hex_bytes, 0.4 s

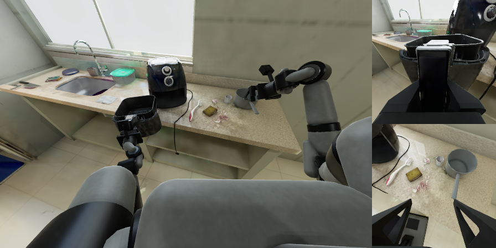R 342 315 501, -12 75 65, 98 0 18, 90. L -280 458 413, -26 16 95, 97 0 26, 30. Base. Camera 541, 1 71 70, 100 -1 0

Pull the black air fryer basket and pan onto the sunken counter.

80080080080080080001F7DF7F27FE8157E47FBFFF8658BF800
